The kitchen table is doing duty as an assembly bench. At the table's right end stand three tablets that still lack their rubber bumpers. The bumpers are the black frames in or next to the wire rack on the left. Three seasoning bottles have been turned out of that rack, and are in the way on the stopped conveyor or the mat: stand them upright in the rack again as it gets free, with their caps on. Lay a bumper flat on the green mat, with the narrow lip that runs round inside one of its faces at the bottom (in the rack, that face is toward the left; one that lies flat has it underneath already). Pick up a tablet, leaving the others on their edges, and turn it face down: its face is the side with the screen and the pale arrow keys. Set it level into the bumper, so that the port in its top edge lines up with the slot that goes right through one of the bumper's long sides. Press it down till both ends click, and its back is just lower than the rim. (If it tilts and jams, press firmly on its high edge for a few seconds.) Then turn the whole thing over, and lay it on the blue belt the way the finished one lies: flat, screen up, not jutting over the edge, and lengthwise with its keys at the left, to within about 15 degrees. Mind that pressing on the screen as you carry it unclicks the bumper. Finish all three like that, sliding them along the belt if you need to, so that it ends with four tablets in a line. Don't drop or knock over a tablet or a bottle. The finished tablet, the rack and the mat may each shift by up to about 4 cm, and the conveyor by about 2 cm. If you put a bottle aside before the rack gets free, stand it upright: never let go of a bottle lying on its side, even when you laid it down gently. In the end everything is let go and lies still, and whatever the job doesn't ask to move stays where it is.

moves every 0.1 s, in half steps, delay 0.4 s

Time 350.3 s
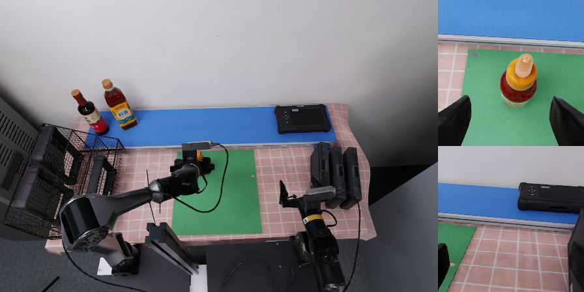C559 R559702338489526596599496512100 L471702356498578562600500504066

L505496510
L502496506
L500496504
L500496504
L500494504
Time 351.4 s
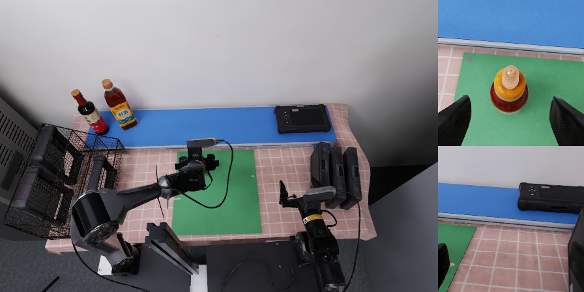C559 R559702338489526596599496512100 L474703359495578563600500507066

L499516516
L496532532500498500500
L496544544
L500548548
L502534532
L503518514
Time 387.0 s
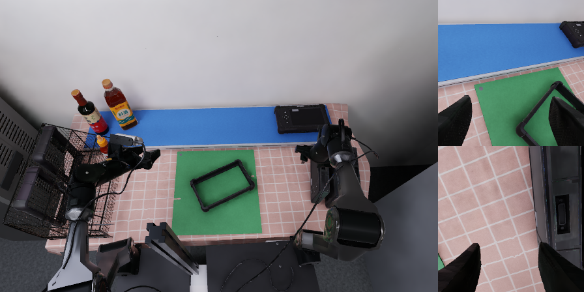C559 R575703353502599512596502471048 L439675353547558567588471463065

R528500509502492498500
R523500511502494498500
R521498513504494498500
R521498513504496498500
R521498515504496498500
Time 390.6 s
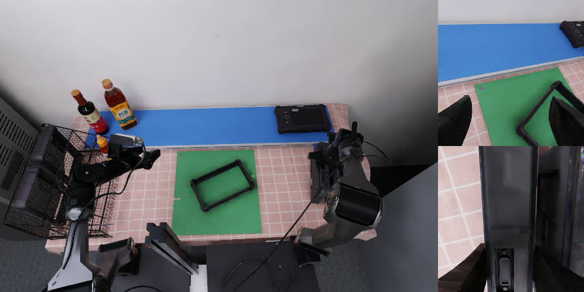C559 R589717356503600509598499482035 L439675353547558567588471463065

R498506494
R494480494
R492454496
R490430497500500500490
R492410502
R498422508508502498490
R501444512510502497490
R501462510510502499490
R502470508508500498490
R503470510508500496490
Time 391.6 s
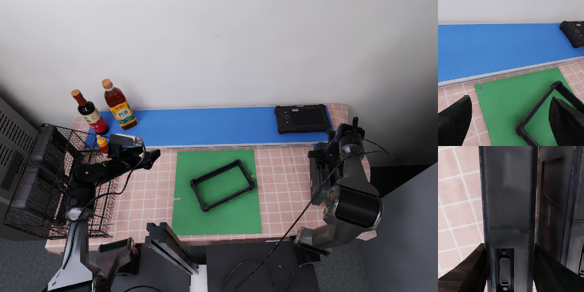C559 R587711354501600503599499483035 L439675353547558567588471463065

R503470510510502497490
R502474508508502498490
R502482506
R500492502
hold
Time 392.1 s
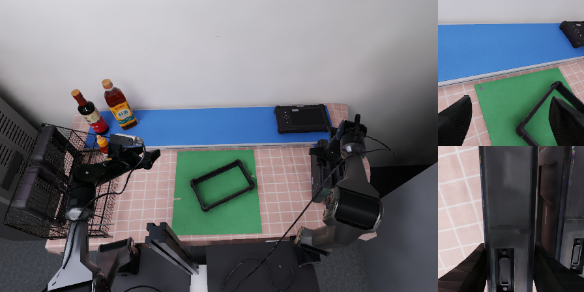C559 R587708355502600505599499483035 L439675353547558567588471463065

hold
hold
hold
R480490499510486497490 L514498497509506513510
R460478496518474491490 L526498493519510525510
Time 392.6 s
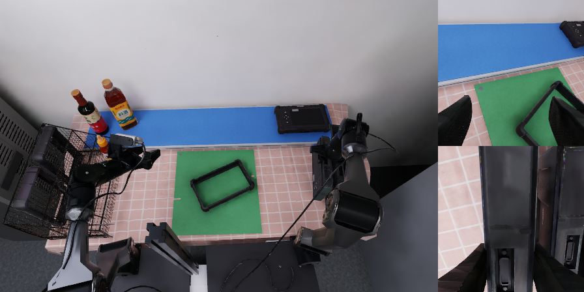C559 R587705355503600507598499483035 L439675353547558567588471463065

R446474497527464489490 L532494494528512532505
R446478499529460487490 L532496494532512534500
R452486505529460487490 L528498493532512534500
R455490512529458485490 L526498495532514532500
R459494520531458486490 L524500497534514532500
R461494526531458484490 L524502497534514530500
R464496530533460484490 L524504499536516530500
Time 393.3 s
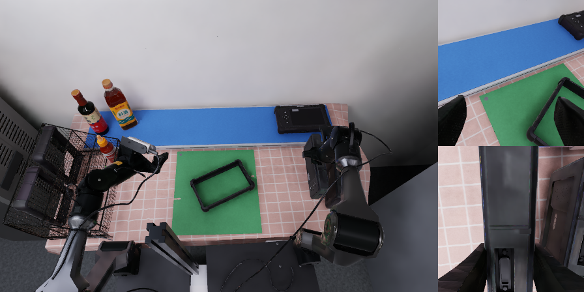C559 R579700354505598521600495500035 L445674352544555571587493452074

R464494534533460482490 L524504499536516530500
R466492534535460482490 L524502499536518530500
R466490536535458482490 L524502499538518530500
R464486534537458482490 L524502499539518528500
R460482534537460480490 L524502499539520528500
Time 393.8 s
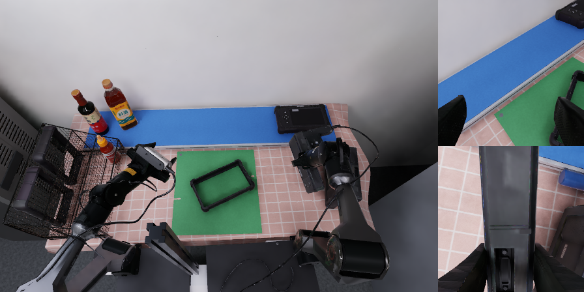C559 R570700355504592539595485526035 L451674351542547578579524443074

R456476532539460482490 L524502499539522528500
R456472532541460482490 L526504499539522528500
R454466530543460482490 L526504499539524528500
R452464530545460484490 L526504497537526528500
R450460529545462484490 L528506495535528526500
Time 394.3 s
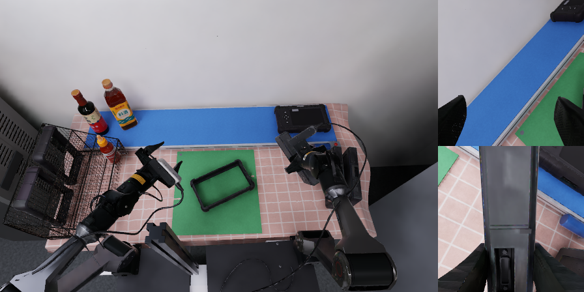C559 R563700359500583555583469546035 L457674350544536582563552443074

R446458529547462486490 L528508493533528526500
R440456529547462488490 L528508491531530526500
R438454529549462487490 L526508491531530526500
R435450527551464489490 L525508489529530524500
R433448525552464493490 L525510487529530526500
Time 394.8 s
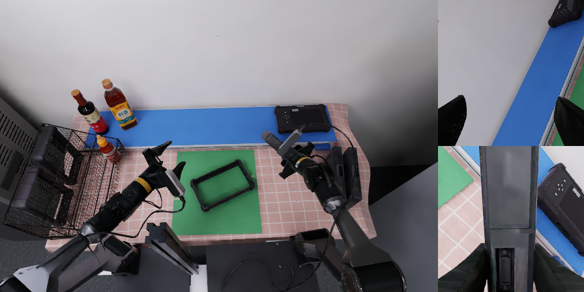C559 R554698361492571570565451558035 L461674350551523583541578453074

R429444520552464493490 L521506485529530526500
R423442518554464493490 L519504485529532528500
R419440514554464493490 L517504483529532528500
R419442510554468495490 L519502483529534528500
R422440506554472497490 L517496483529534528500
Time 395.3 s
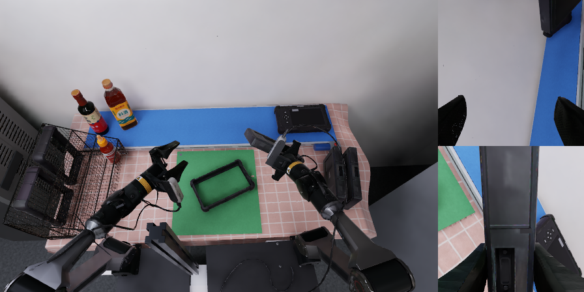C559 R542695364478555580545433559035 L465673349563515576518593467074

R424438504554472499490 L513494483529534528500
R422434500556474499490 L509498484519524519500
R418432496556472501490 L509502488510514509500
R418432492556474499490 L506502494502506502500
R428434492550478503490 L504502496
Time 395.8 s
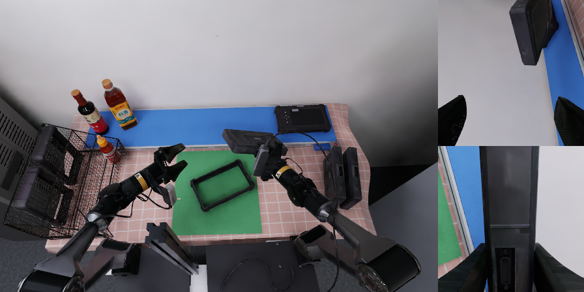C559 R526690363459536584525416548035 L467673347575515565494599485074

R438440491546482504490 L504502498
R462448498536490506490 L504502498
R470448498532492508490 L502502498
R472450497530492508490
R470452494530492510490
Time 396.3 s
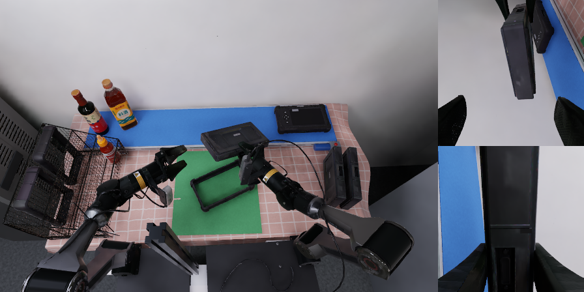C559 R510685361443518580513405530035 L468673346578516561487599492074

R470450494530492510490
R474450495530494510490
R478450497528494509490
R478450497528494509490
R478450497526494509490
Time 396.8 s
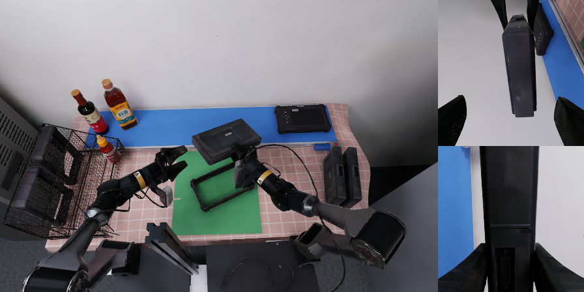C559 R504683359438511578510403522035 L468673346579515560487599492074

R480450497526496509490
R486450499523498511490
R490450501521498513490
R494450504519500513490
R496452506517500513490
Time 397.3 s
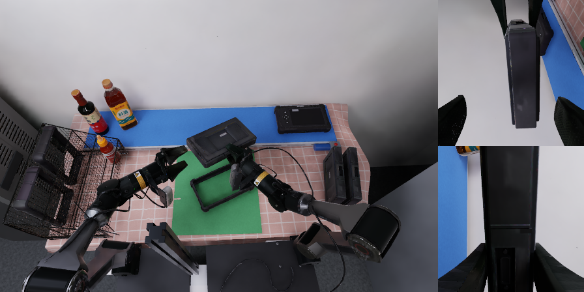C559 R501683358435508576508402517035 L468673346579515560487599492074

R496452506517500513490
R498456504517500513490
R498464502513500511490
R498476500510500507490
R500488500
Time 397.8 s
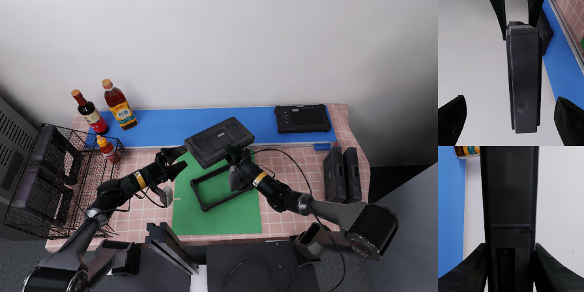C559 R499681358434505575508401514035 L468673346579516560487599492074

hold
hold
hold
hold
L511496513
